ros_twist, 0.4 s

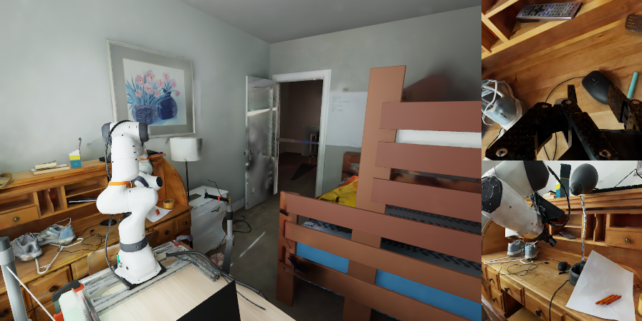R 533 -137 374, 78 43 -45, 19 -85 -49, 40. Camera -1081 362 971, 68 -70 -21, -72 -70 0

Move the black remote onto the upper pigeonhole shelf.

twist: {linear: {x: 0.114, y: 0.133, z: -0.021}, angular: {x: 0.88, y: -0.02, z: -0.29}}
gripper: {position: 0.039}
